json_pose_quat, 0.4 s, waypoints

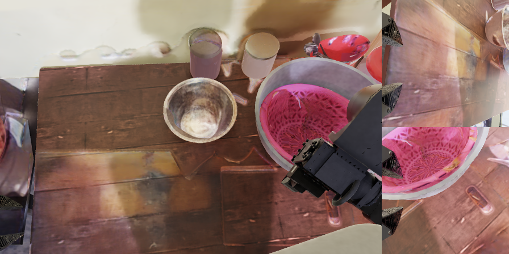R 353 -171 158, 32 -12 -94, -70 64 -32, 44. L 291 432 48, 16 -79 -59, -98 -20 0, 55. Camera 148 59 819, 42 -2 -91, -5 -100 0
{"right": {"position": [0.353, -0.171, 0.158], "rotation": [0.123, -0.406, 0.897, -0.124], "gripper": 0.044}, "left": {"position": [0.291, 0.432, 0.048], "rotation": [0.286, 0.690, -0.563, 0.352], "gripper": 0.055}}

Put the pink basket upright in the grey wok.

{"right": {"position": [0.345, -0.163, 0.196], "rotation": [0.126, -0.410, 0.895, -0.125]}, "left": {"rotation": [0.285, 0.690, -0.564, 0.352]}}
